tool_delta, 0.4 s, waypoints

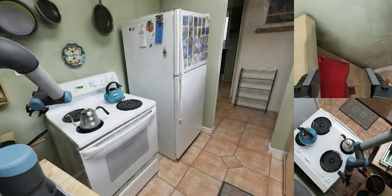R -859 445 941, -65 75 14, 67 46 59, 40. Camera 550, -3 37 93, 100 7 0

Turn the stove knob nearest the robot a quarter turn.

R587556424486550466501
